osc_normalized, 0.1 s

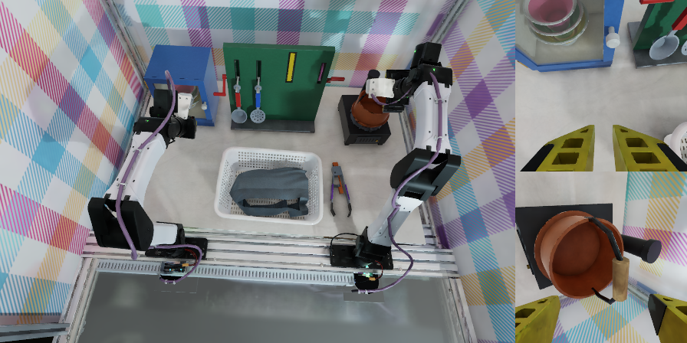R 484 -367 259, 58 5 -82, 82 3 58, 75. L 357 283 212, 64 -7 -76, -10 -99 0, 14. Camera -182 30 944, 46 2 -89, 5 -100 0

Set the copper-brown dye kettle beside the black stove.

[0.000, 0.002, 0.005, -0.003, -0.003, 0.007, -0.62, 0.000, 0.000, 0.000, 0.000, 0.000, 0.000, 0.70]
